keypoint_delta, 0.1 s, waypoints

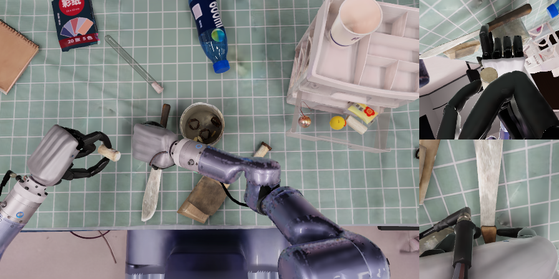R -136 754 68, -2 100 1, -98 -2 18, 23, tips 2 96 116, -12 118 143, -13 78 80, -33 85 79, -50 86 72. L -222 642 44, 88 47 -5, 27 -42 86, 21, tips 13 95 115, 35 116 141, 29 86 80, 43 86 70, 61 88 61. Camera 801, -2 99 11, 100 2 0

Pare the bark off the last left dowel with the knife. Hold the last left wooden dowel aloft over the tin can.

R496530499482500503527502495t500500500i500500500 L493487500477542462480526503t500500500i500500500l500500500
